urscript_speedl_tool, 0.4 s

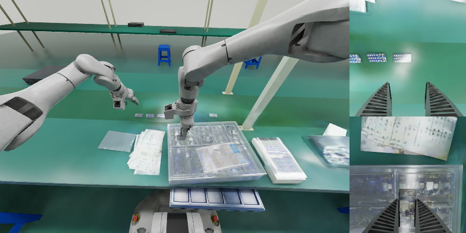R 53 526 395, -1 100 1, -6 -1 100, 31. L -280 512 649, 0 85 53, -100 0 0, 70. Base. Camera 651, 1 70 72, 100 -2 0

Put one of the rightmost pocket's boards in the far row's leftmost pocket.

speedl(in_tool([0.061, -0.013, 0.060, 0.04, 0.00, -0.04]), a=5) # right
rq_move(200) # right
speedl(in_tool([-0.004, -0.004, -0.001, 0.00, -0.01, 0.00]), a=5) # left
rq_move(104) # left
set_base([0.000, 0.000, 0.002])
